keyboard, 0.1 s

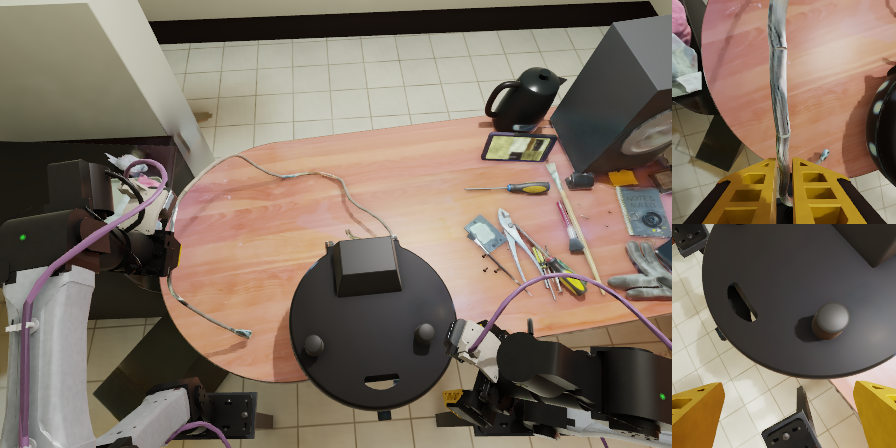R 181 659 86, -55 81 22, 46 8 88, 83. L -285 591 255, 13 93 35, 98 -8 -16, 6. Camera 830, -2 89 46, 100 2 0

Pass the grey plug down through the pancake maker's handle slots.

R> d3 r2 s4 i1 q3 j1 L> d6 r8 s3 i2 e2 x6
